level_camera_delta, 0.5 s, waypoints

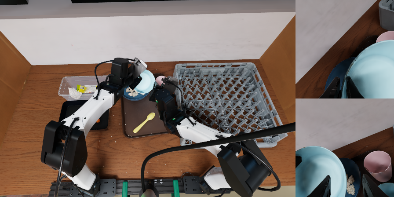R 45 619 430, -12 27 96, 90 45 -1, 33. L -60 613 500, 35 52 78, 71 39 -58, 7. Camera 849, -1 87 50, 100 1 0

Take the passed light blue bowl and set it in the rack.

R500498501501500500499 L499493505501501498493
